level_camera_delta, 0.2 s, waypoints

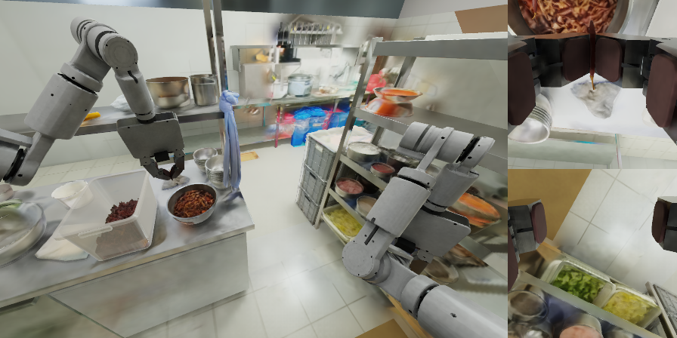R 452 623 304, 1 100 1, -75 0 67, 101. L -341 428 559, -14 94 30, -90 0 -43, 12. Base. Camera 683, 0 58 82, 100 1 0

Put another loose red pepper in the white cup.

R500500500500500500500 L458499512500500500501 B500500498
